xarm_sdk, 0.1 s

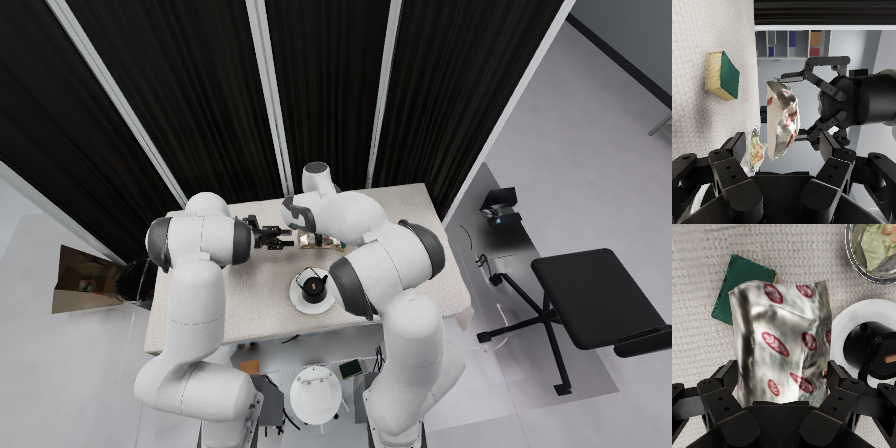R 524 -16 131, -11 0 -99, -99 -2 11, 80. L 513 89 127, 0 -100 0, 0 0 100, 72. Camera -81 -47 1133, 55 -3 -84, -2 -100 2
right.set_servo_cartesian([523.6, -16.3, 131.3, 173.8, 0.1, -88.7])
right.set_gripper_position(802)
left.set_servo_cartesian([513.2, 89.4, 127.4, 90.0, 0.1, 0.2])
left.set_gripper_position(719)

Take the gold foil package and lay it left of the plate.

right.set_servo_cartesian([520.5, -18.1, 129.6, 173.9, -0.1, -88.5])
right.set_gripper_position(800)
left.set_servo_cartesian([513.4, 89.3, 127.4, 90.1, 0.1, 0.1])
left.set_gripper_position(717)
